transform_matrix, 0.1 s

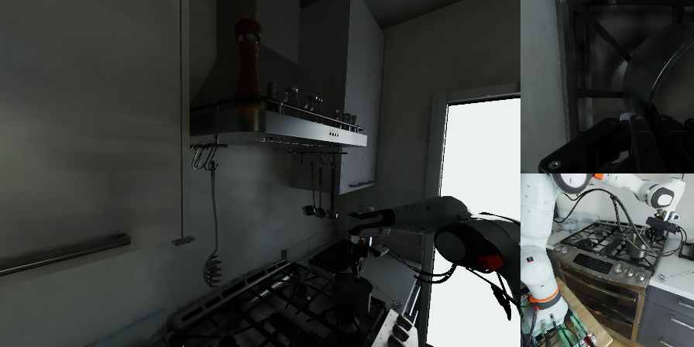R 612 -144 131, -8 17 -98, -32 93 18, 7. Camera -6 688 703, 89 -45 -9, -45 -89 2
matrix: -0.946 -0.315 -0.080 0.612 -0.325 0.931 0.167 -0.144 0.022 0.184 -0.983 0.131; gripper: 0.007

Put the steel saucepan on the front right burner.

matrix: -0.947 -0.317 -0.054 0.624 -0.321 0.932 0.168 -0.143 -0.003 0.176 -0.984 0.127; gripper: 0.000
